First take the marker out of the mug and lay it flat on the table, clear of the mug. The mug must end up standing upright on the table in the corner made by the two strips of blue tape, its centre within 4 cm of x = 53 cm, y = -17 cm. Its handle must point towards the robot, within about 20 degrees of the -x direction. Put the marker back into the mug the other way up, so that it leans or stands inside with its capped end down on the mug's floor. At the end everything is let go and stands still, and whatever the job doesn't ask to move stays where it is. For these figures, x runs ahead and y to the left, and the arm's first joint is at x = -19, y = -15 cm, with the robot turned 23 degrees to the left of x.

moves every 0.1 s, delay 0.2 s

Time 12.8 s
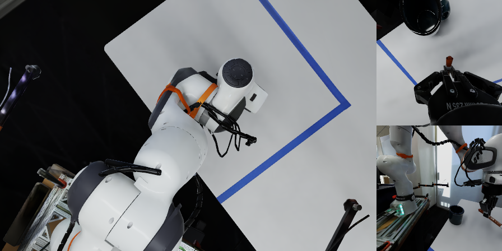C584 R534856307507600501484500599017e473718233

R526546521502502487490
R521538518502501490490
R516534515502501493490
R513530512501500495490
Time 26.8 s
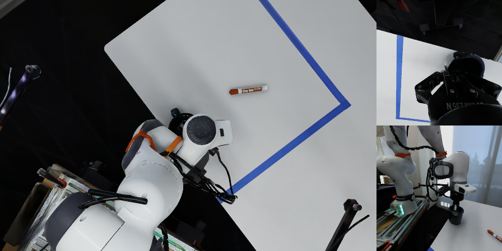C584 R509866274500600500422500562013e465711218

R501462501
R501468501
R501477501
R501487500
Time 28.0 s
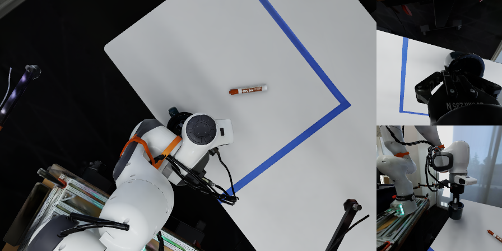C584 R508857274499600500422499562013e459709209

R502500501
hold
hold
hold
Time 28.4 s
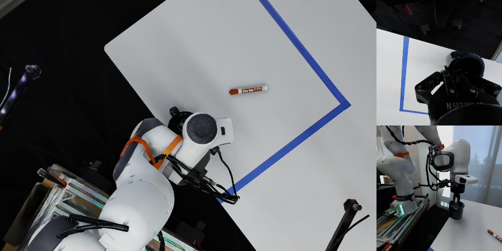C584 R509856274500600500421500562013e459709209

R515501504
R529501507500503500490
R543502510500504500490
R551505511499504500490
R551507512499503501490
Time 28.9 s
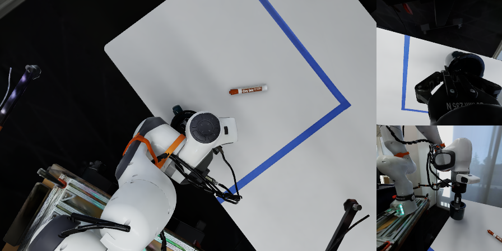C584 R512855275500600501423500564013e460709209

R551509512499503501490
R551510513499503501490
R549509514499503502490
R549509515500503502490
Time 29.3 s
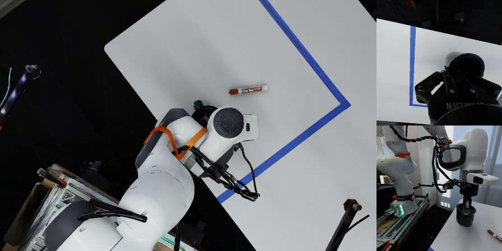C584 R526854278501600500427501568013e466711215

R549509516500503502490
R547509516501503502490
R547509516501503502490
R548509517501503503490
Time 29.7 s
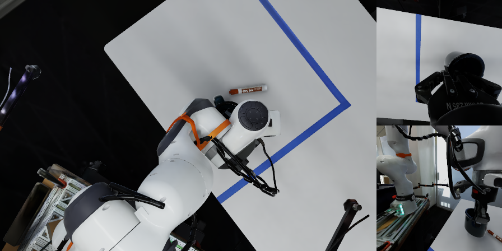C584 R541854281502600499430502571013e472714221

R547509517501503503490
R548510517501503503490
R549510518501503502490
R548511518501503502490
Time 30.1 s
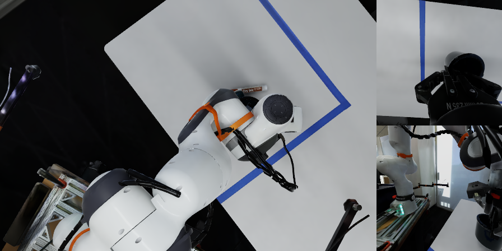C584 R554854284502600499433502575013e479718227

R548511518502503503490
R549511519502503503490
R548511518502503503490
R550511519502503502490
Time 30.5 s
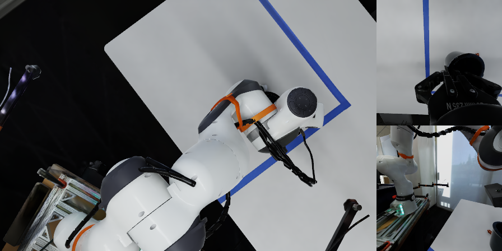C584 R568854287502600498437503578013e485723232

R550512520502503502490
R548512520503503503490
R549516520503503503490
R547519520503503503490
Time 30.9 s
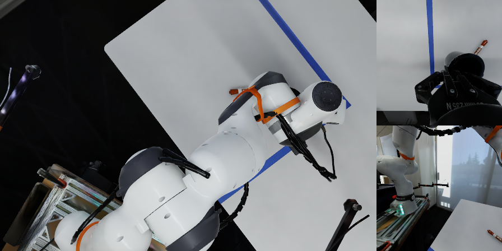C584 R582854291502600498441503581013e493729237

R544521519503502503490
R535520518503502502490
R526524517503501502490
R518526515503500502490
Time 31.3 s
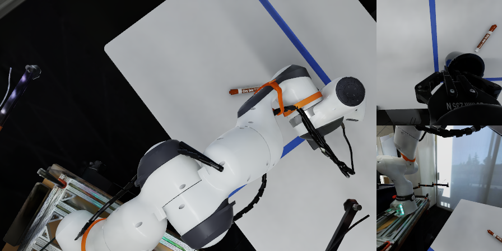C584 R594855293502600497445503583013e500737240

R513526513503500503490
R510525511503500503490
R508522510503500503490
R507520510503500503490
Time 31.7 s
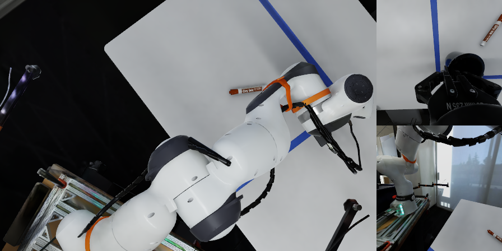C584 R600859295502600497445504584013e504744243

R506519510504500503490
R506518510504500502490
R505518509504500502490
R504516509504500502490
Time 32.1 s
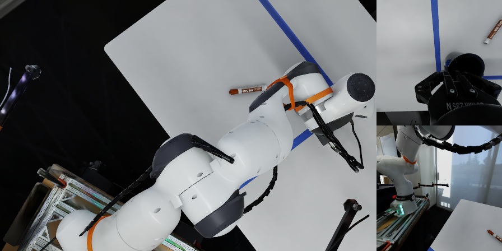C584 R602863296502600496446504584013e506747244

R502514509504500502490
R501512508504500502490
R500511508504500502490
R500511508504500502490
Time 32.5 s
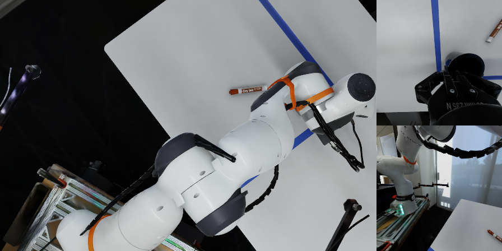C584 R603864296502600496446504584013e507749245

R500511508504500503490
R501510507504499502490
R501507504503499501490
R501504502
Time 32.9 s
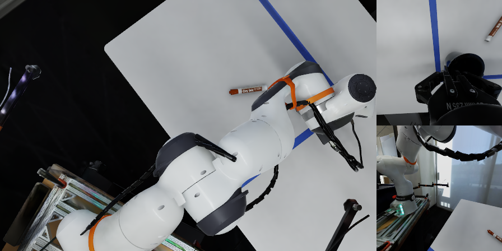C584 R603865297501600498446502584013e507750245

R500502501
R499502501
R499502501
R499501501
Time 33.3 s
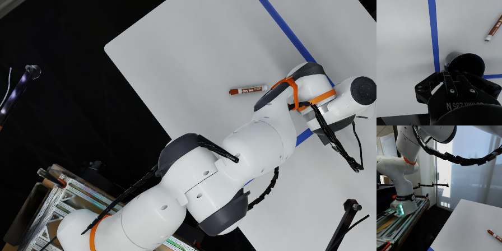C584 R603866298500600500446500584013e508751244

hold
hold
hold
hold
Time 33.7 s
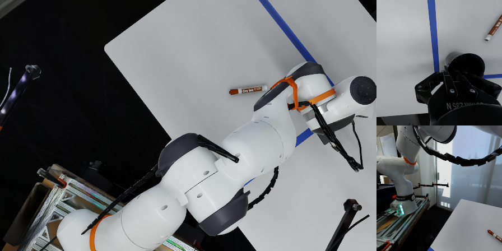C584 R603867298500600500446500584013e508751245

R499501499499500500529
R499501499499500500530
R499501499499500500529
R499501498499500500519
R499501498499500500510
